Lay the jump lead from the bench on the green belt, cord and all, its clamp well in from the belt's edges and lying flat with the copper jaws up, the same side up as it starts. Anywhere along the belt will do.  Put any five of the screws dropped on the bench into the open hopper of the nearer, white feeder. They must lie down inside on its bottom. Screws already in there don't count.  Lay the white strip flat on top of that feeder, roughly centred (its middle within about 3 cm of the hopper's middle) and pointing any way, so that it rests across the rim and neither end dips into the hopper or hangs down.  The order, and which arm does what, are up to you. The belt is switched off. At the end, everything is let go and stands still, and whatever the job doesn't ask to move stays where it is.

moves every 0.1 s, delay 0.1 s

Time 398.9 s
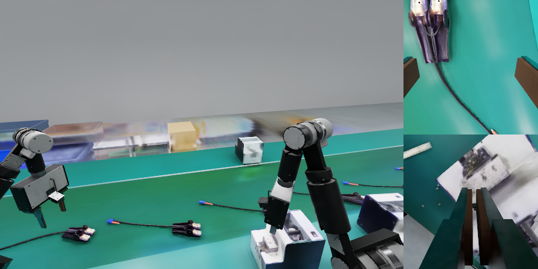C519 R548614360495600507552496585003e585612329 L368622384499600500483500401070e348604326 E500521

hold
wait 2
R506499500500506500498
R511499500500513501498
R512500501500514501498
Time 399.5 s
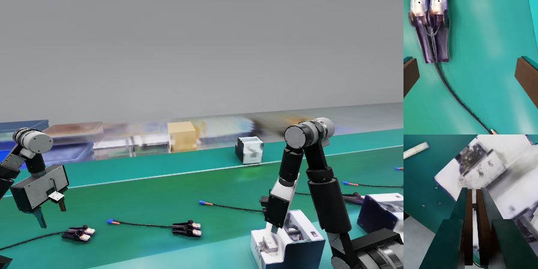C519 R550614361496600507559497581002e585612329 L368622384499600500483500401070e348604326 E500521

R512500501499514501498
R512500500499514501498
R512500500500514501498
R513499501500514501498
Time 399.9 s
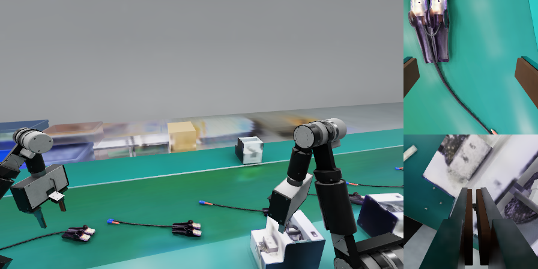C519 R556614361496600508575498566002e587613329 L368622384499600500483500401070e348604326 E500521

R513499501500514501498
R512500500500514501498
R512500500500514501498
R512501501500514502498
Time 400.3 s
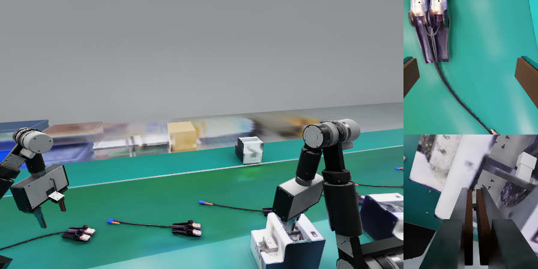C519 R561614361496600508588499547002e589615328 L368622384499600500483500401070e348604326 E500521

R512501501500514502498
R510505500499508500498
R508508500499503500498
R505511500498501499498
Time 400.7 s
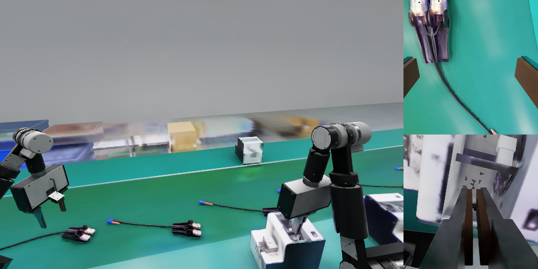C519 R566615361496600508594501533002e590617328 L368622384499600500483500401070e348604326 E500521

R502512500497500499498
R501512500497500499498
R500512499
R500513499497500499498
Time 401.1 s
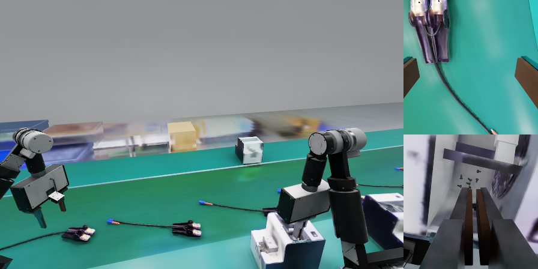C519 R567620361498600505595501532002e591620326 L368622384499600500483500401070e348604326 E500521

R500513500496500499498
R500512500
R501512499498500499498
R501512499
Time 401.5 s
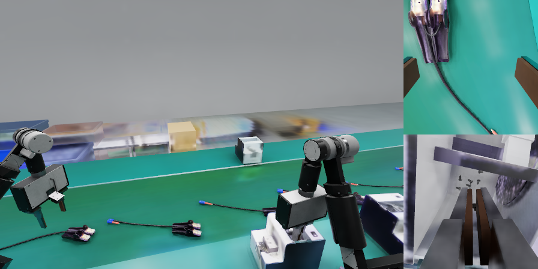C519 R567626361499600501595501532002e592623324 L368622384499600500483500401070e348604326 E500521

R500513499
R501513499
R501512499
R501512498
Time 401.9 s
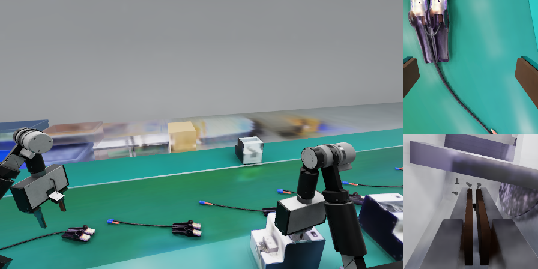C519 R568632361499600500595501532002e592626322 L368622384499600500483500401070e348604326 E500521

R501512498
R501507499500499500514
R501501500500499500509
R500500500
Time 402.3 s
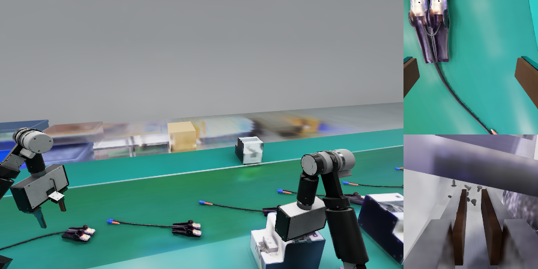C519 R568635360499600500595501532011e593629320 L368622384499600500483500401070e348604326 E500521

hold
hold
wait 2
R499494501
R499489501
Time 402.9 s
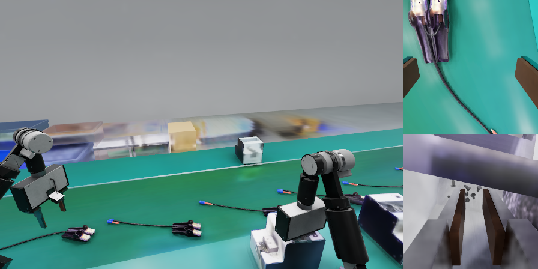C519 R568635360499600500595501532012e593628320 L368622384499600500483500401070e348604326 E500521

R499476502501500501500
R498465502
R498463502505500502500
R499463502508501503500
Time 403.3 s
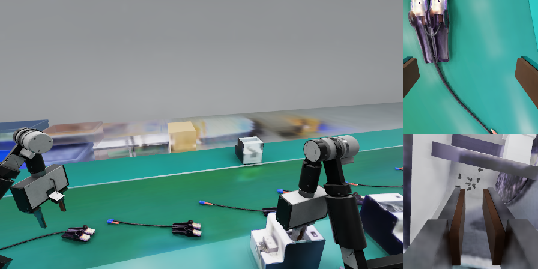C519 R567624361498600502595501533012e592622325 L368622384499600500483500401070e348604326 E500521

R500473501505501501500
R500484501503500500500
R500493501
R500498500
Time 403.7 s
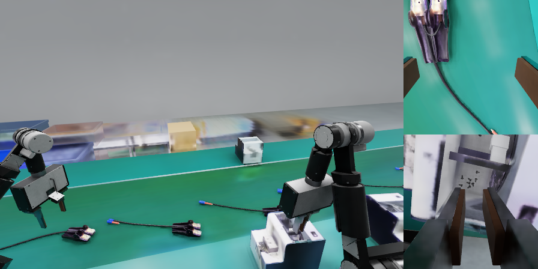C519 R567614361496600509595501532012e591616328 L368622384499600500483500401070e348604326 E500521

hold
hold
R498499499500499501500e500499500
R494497497503496501500e502500500
R489496495506493501500e504501500
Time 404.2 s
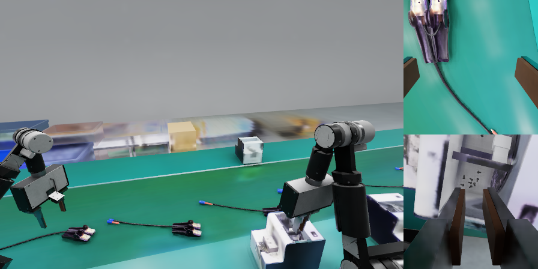C519 R566613361495599510594501534012e591616328 L368622384499600500483500401070e348604326 E500521

R485495491508490501500e505502500
R483495486509487501500e506502500
R481497481509485501500e507503500
R481500477508484501500e507503500
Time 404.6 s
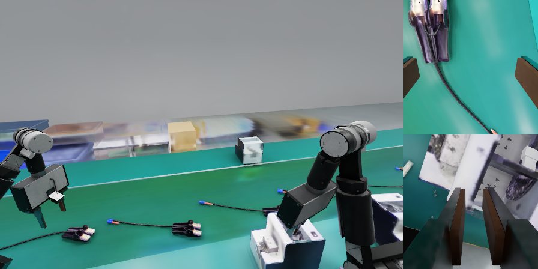C519 R559611356490597521586498550012e593617328 L368622384499600500483500401070e348604326 E500521

R483502475507484500500e507503500
R486504474506485500500e507502500
R489505475504486499500e506502500
R493505480502490499500e504501500
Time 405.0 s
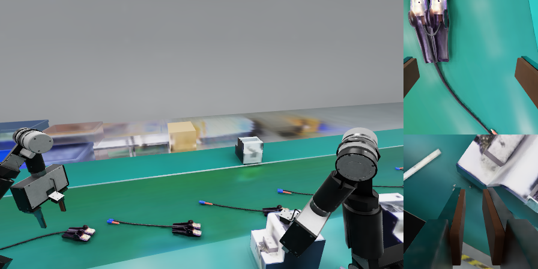C519 R552612344484595527571492570011e596618328 L368622384499600500483500401070e348604326 E500521

R497503489501495500500e503501500
R499501496e501500500
hold
hold
